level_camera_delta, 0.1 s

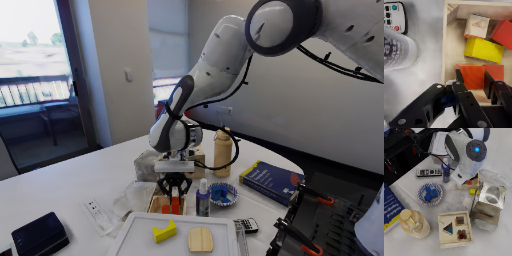R -69 525 574, 1 95 -30, -100 1 0, 29. Camera 590, 0 36 93, 100 1 0

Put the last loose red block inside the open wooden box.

R497507501501500501471
